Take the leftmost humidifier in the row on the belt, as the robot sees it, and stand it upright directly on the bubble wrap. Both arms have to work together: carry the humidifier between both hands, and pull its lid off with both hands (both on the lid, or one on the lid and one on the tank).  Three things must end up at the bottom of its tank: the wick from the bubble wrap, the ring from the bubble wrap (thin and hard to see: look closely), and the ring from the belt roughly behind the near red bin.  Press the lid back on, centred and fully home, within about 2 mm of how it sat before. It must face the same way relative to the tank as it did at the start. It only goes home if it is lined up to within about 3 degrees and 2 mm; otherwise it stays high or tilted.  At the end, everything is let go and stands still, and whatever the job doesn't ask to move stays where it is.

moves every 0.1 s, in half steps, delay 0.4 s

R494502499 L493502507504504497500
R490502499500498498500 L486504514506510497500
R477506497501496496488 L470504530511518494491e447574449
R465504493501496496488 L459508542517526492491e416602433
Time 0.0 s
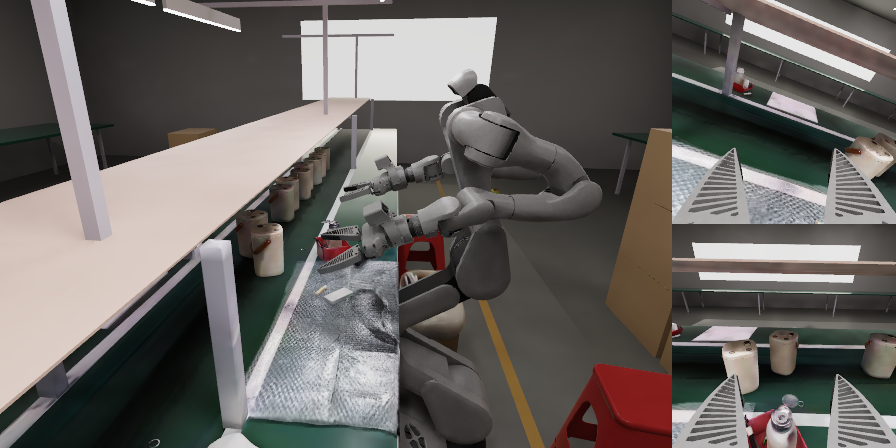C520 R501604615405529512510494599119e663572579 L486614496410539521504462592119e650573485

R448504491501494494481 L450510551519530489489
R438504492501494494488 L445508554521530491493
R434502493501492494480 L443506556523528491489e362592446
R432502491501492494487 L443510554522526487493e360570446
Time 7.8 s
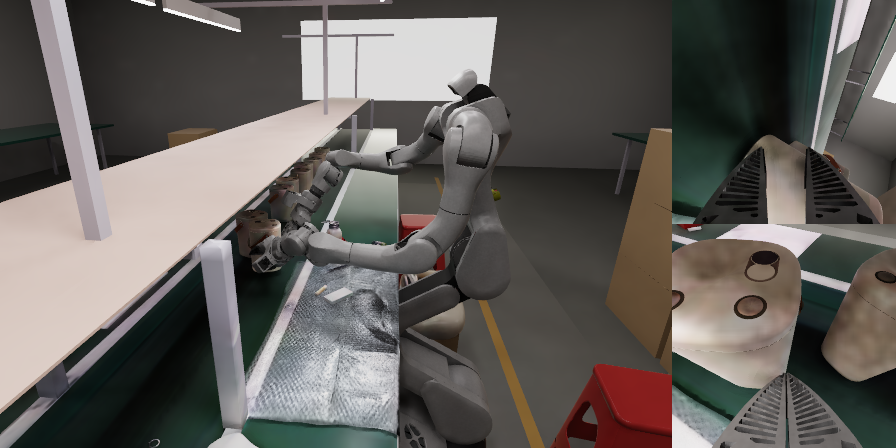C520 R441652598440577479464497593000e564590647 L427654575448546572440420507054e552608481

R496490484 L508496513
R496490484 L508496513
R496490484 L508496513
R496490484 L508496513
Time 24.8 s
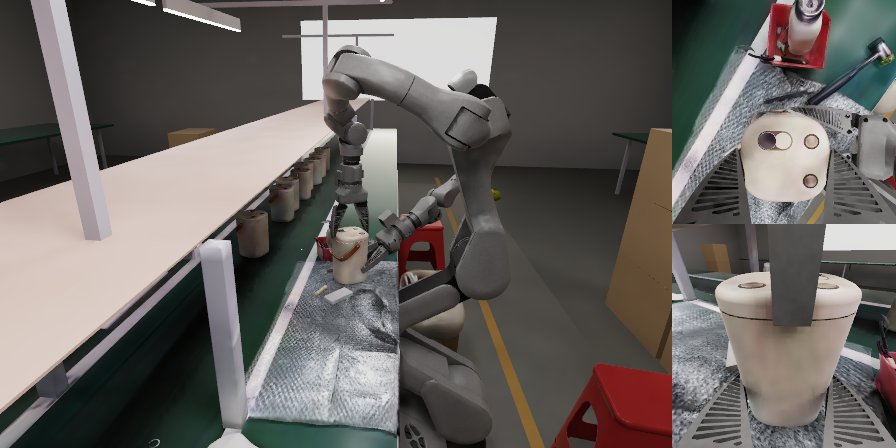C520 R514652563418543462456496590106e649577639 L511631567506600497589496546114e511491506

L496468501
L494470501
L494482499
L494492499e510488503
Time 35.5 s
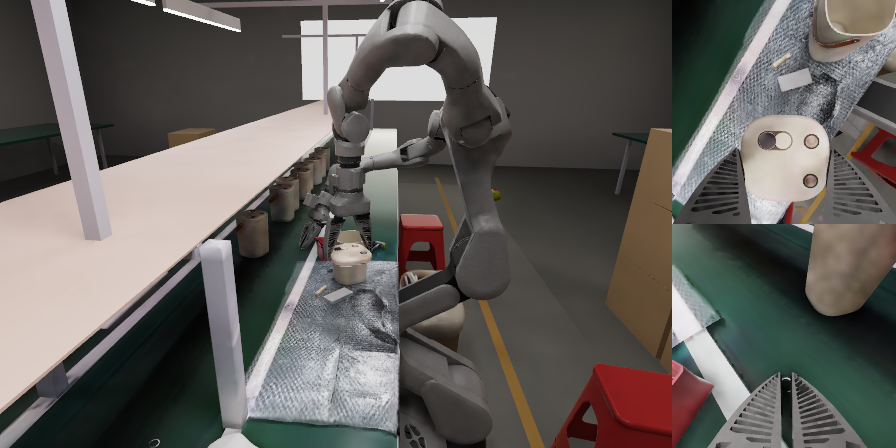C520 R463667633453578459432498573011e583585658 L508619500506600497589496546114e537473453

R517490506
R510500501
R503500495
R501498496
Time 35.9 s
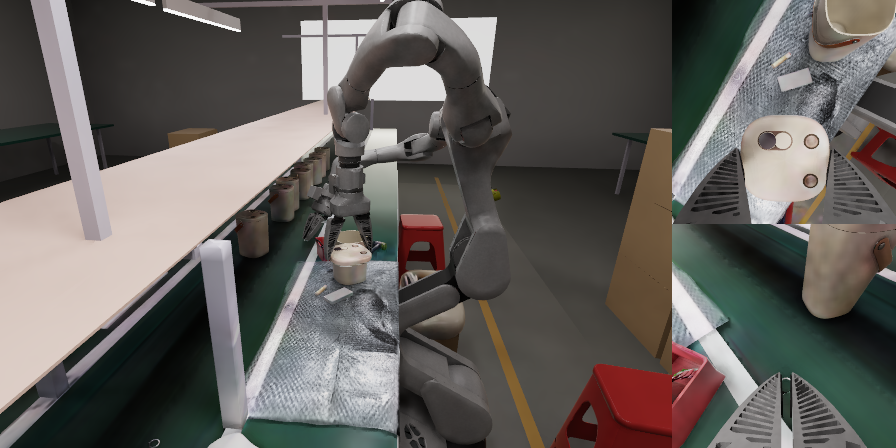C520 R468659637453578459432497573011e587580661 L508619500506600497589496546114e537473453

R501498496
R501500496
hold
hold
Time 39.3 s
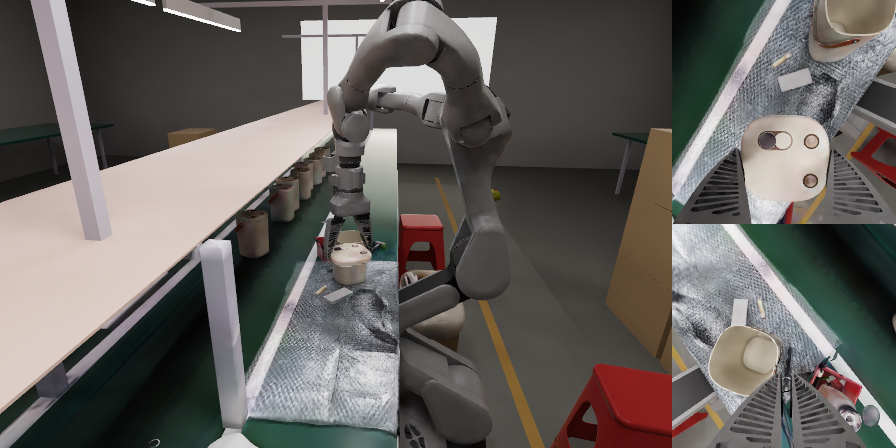C520 R504617573488598485425501567011e542531659 L508619500506600497589496546114e537473453

R508502467508496497500
R507506475506498497500e474454459
R504504483504500499500e486448468
R492496487505500503500
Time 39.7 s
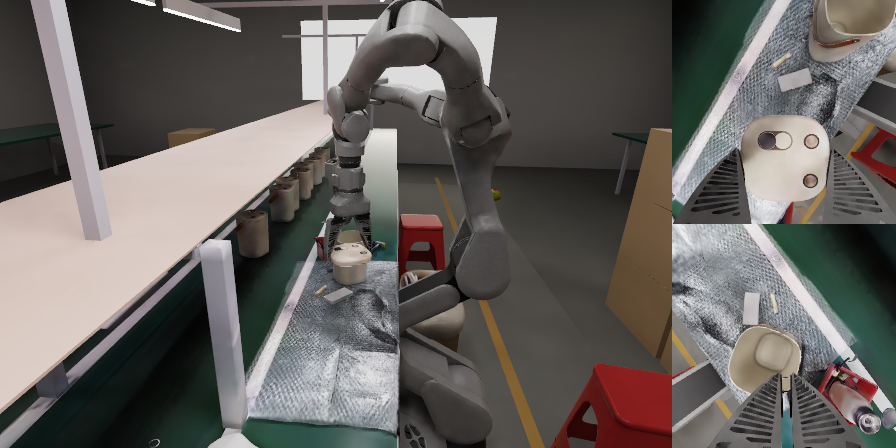C520 R508619566493599490424501565011e534522651 L508619500506600497589496546114e537473453

R494500489504498501500
R499504490
R501504492504500499500e494456473
R503504490e496446468
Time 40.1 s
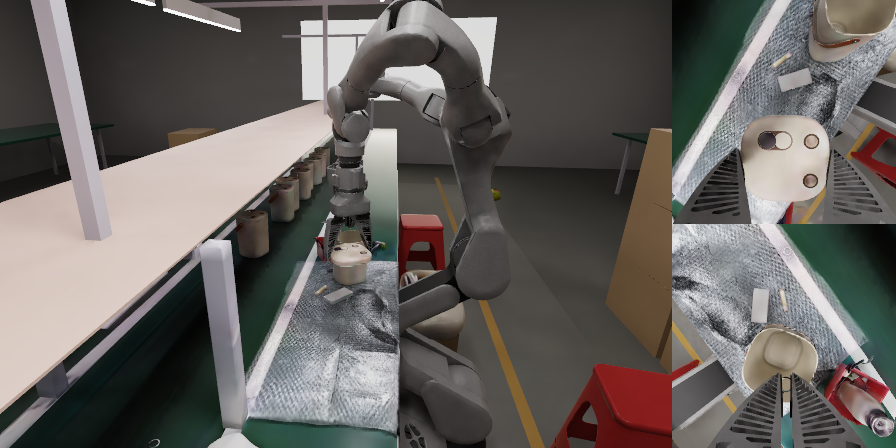C520 R511620563496600493424501565011e529516644 L508619500506600497589496546114e537473453

R488496489503500504500
R491500493502500502500
R494502497e498482484
R496500499e501482490
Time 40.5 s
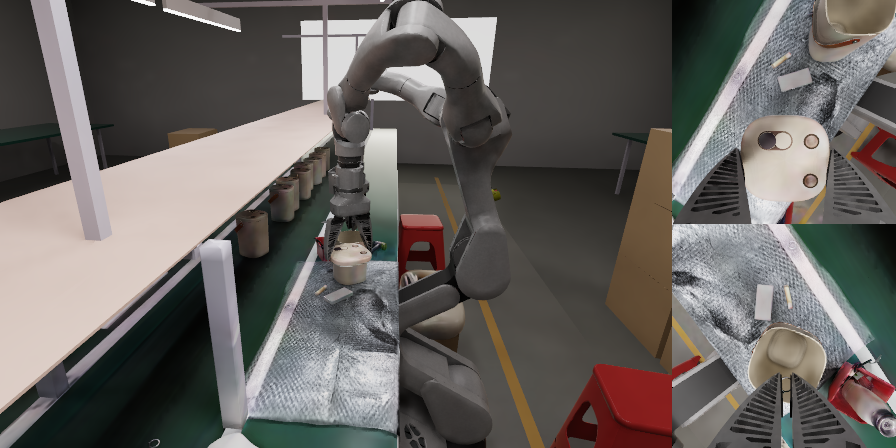C520 R513622561499600495423502564011e528512640 L508619500506600497589496546114e537473453

R488496500
R488498500
R490500501
R490500501
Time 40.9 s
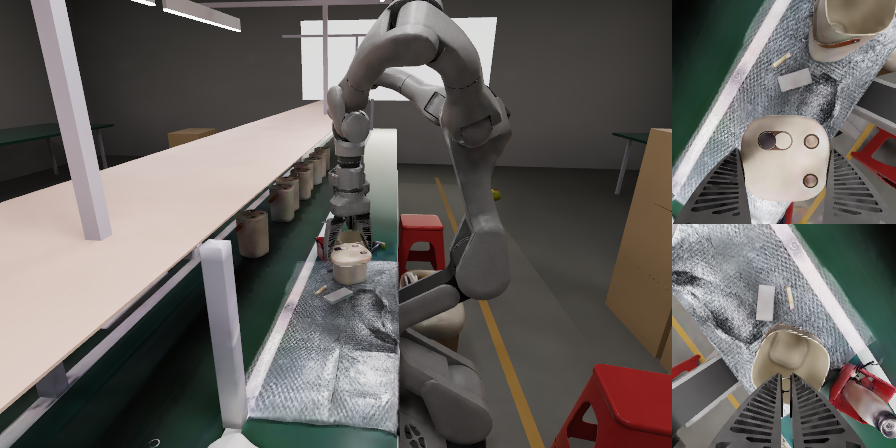C520 R513622559499600496423502564011e527507637 L508619500506600497589496546114e537473453

R494498501
R496498501
hold
hold
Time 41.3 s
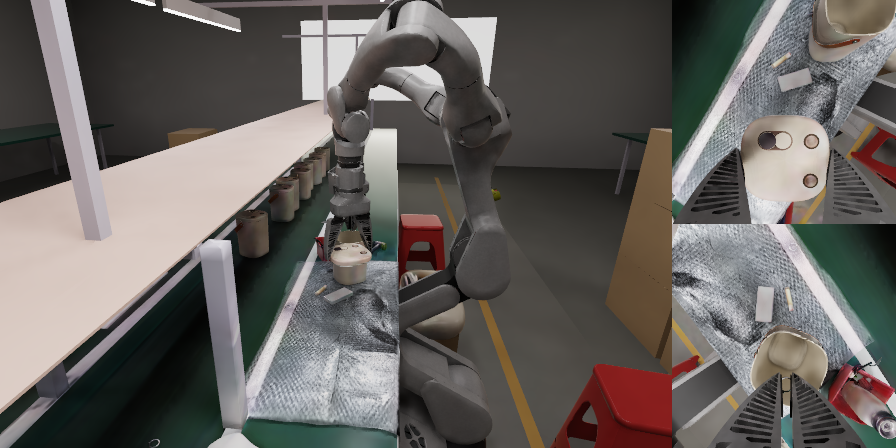C520 R512622559498600496423501564011e527506636 L508619500506600497589496546114e537473453

hold
R498516500
R500532500
R506556499
R508572499
R512562498
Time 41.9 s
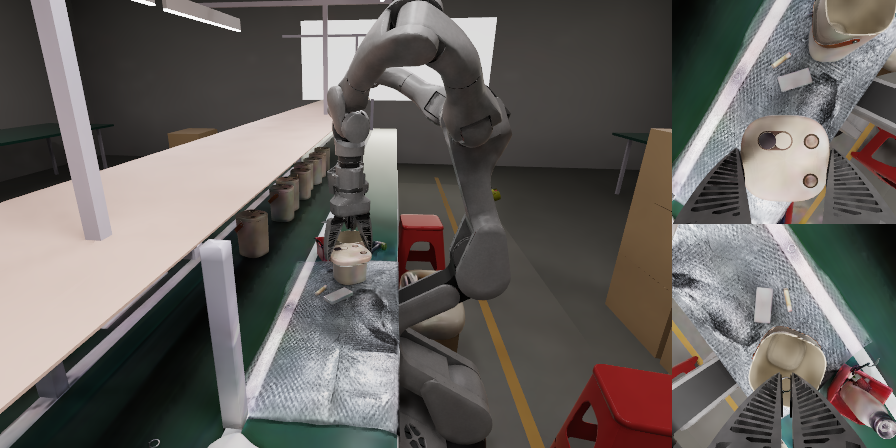C520 R511622560497600497423500564011e527507636 L508619500506600497589496546114e537473453

R512562496
R508570497e486540490
R510562499e489534491
R510560497
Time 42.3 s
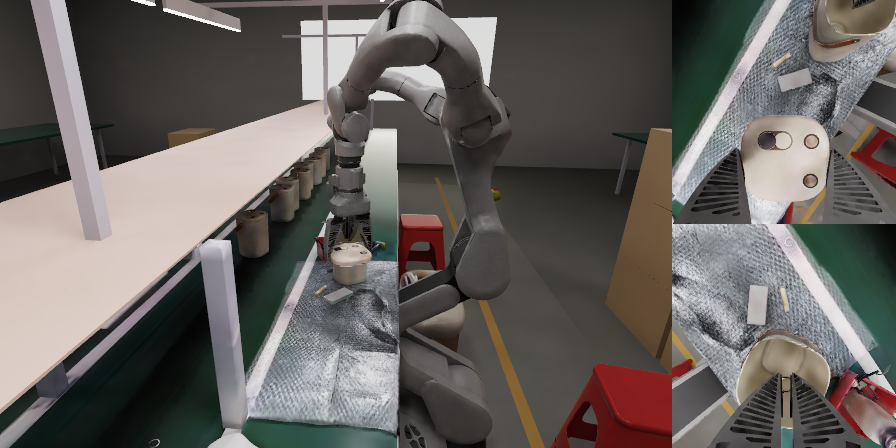C520 R511633560497600496423500564011e525514636 L508619500506600497589496546114e537473453

R508570497
R510554497
R512544496
R508542497
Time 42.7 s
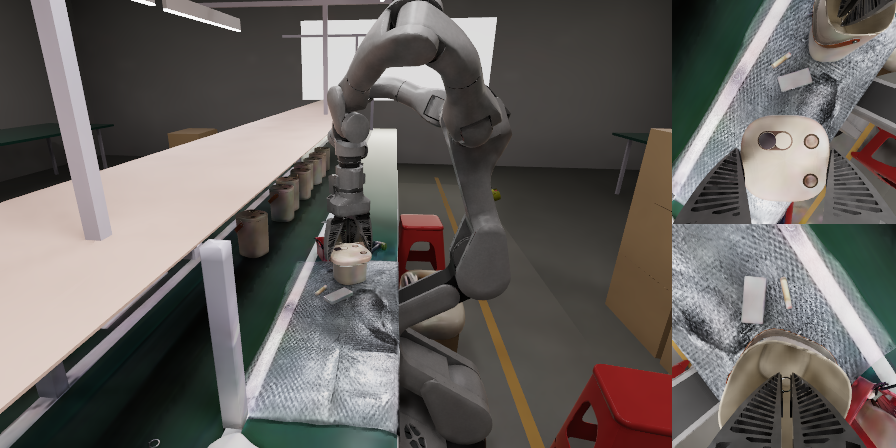C520 R511644560497600497423500564011e523520635 L508619500506600497589496546114e537473453

R508542499
R508536499
R508522499
R508510497
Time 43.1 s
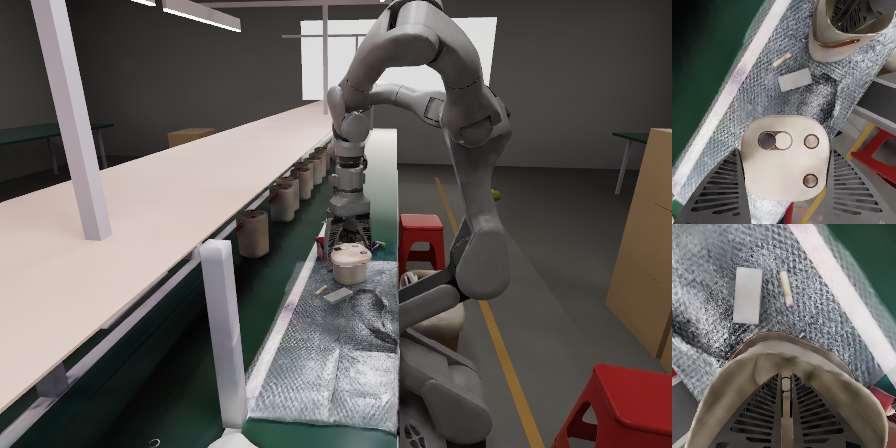C520 R511655560497600497423500564011e521527634 L508619500506600497589496546114e537473453

R506504497500498498518
R506502497500498498518
R506502499500500498511
R506502501
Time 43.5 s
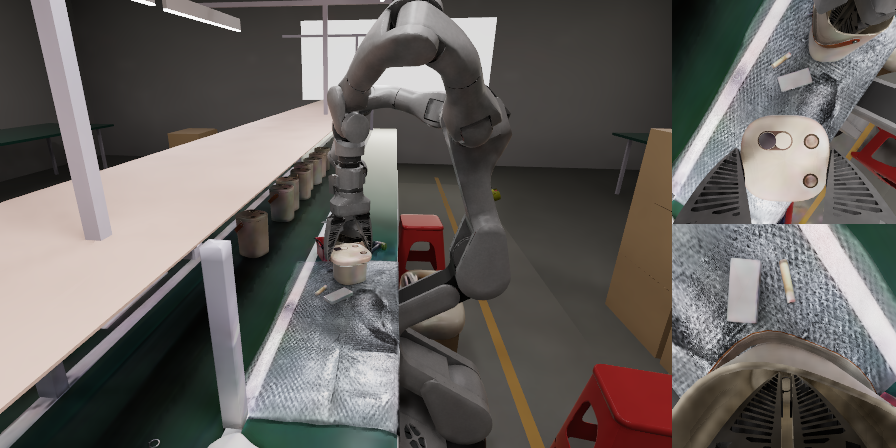C520 R511659560497600497423500564011e521530633 L508619500506600497589496546114e537473453

R506500499
R504500499
hold
R502486500
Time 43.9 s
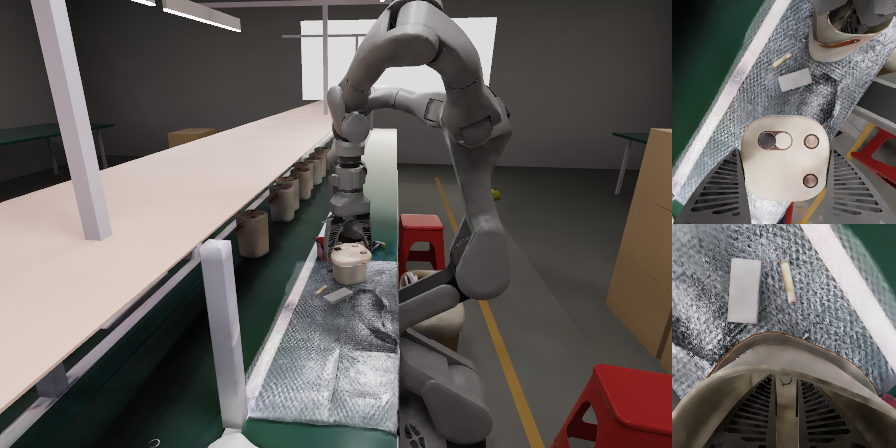C520 R511659559497600496423500564027e521530633 L508619500506600497589496546114e537473453

R502470500
R496438501
R494412501
R490398501
R488394504
R488396504
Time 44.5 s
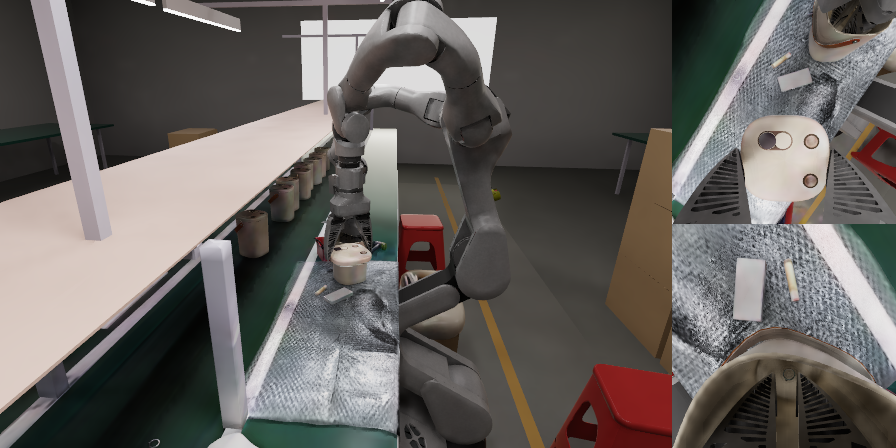C520 R513656559499600496423502564027e521528634 L508619500506600497589496546114e537473453

R488398504
R490424503
R490446503
R494474503
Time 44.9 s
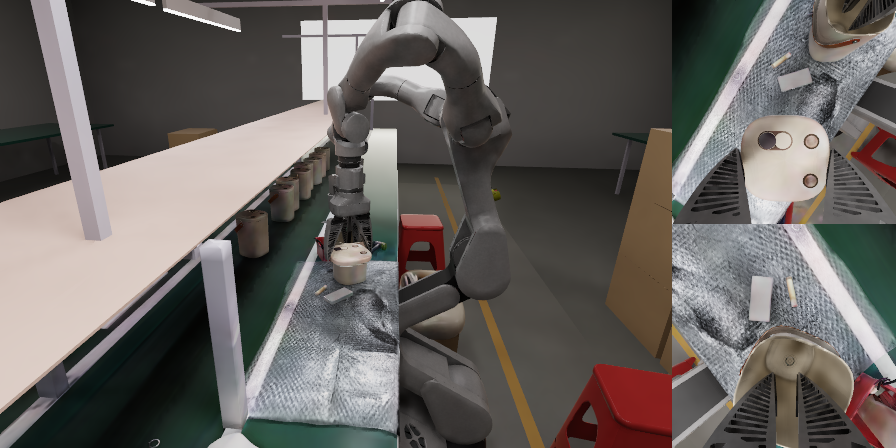C520 R513634559499600496423502564027e524515635 L508619500506600497589496546114e537473453

R494488501
R496496501
R496496501
R498496498
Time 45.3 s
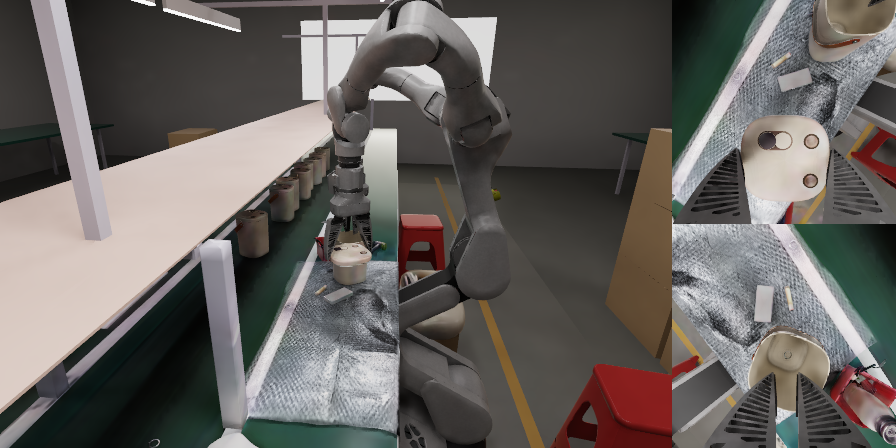C520 R512624559499600496423501564027e527507636 L508619500506600497589496546114e537473453

R498496498
hold
hold
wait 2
R486496486497498505500
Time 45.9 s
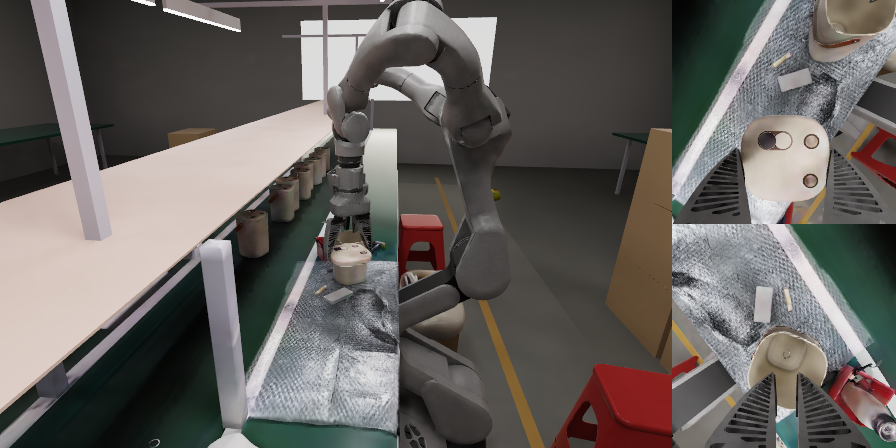C520 R512623560498600496423501564027e527506636 L508619500506600497589496546114e537473453

R474492473493498507500
R458498461489496510500
R449504452487496512500
R451506448485496512500
R453516450485496512506
R453526450485496512506
R453530450485496510500
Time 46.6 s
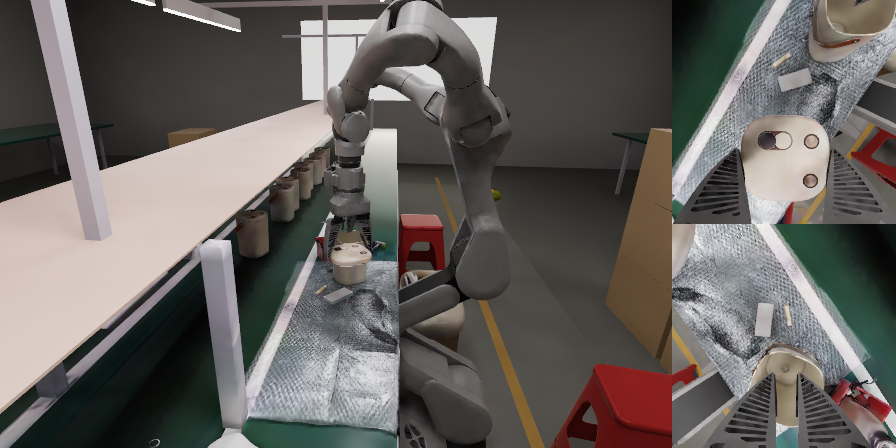C520 R504621552491599489422500562027e526508636 L508619500506600497589496546114e537473453

R474520469491498505500
R476526471491498505500
R462536461489496510500
R460544455487496510500e490568501
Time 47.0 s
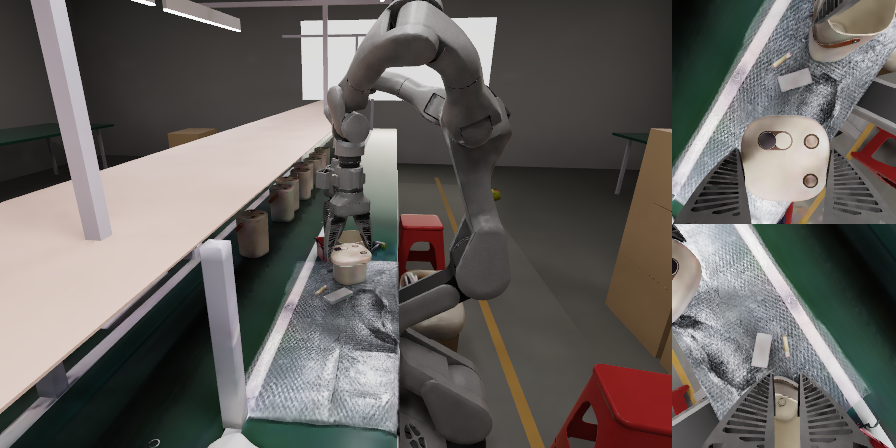C520 R495623543484597480420499560031e524513635 L508619500506600497589496546114e537473453

R478530469491496505500e494550503
R482538474490498503500
R467544466489496508500
R462554461487496508500
